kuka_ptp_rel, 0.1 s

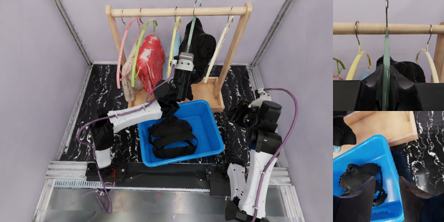R joints -16 38 59 -56 -22 13, 198 -287 285, 84 14 -52, -8 -92 -39, 40. L joints -62 107 93 59 -40 32, 349 -76 504, 82 -17 55, -20 -98 1, 11. Camera -194 -18 972, 50 3 -87, 3 -100 -1

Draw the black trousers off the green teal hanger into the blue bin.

L: PTP_REL {A1 -2.10, A2 -2.37, A3 -3.09, A4 1.26, A5 -1.63, A6 1.77}
L: GRIP(0.0)
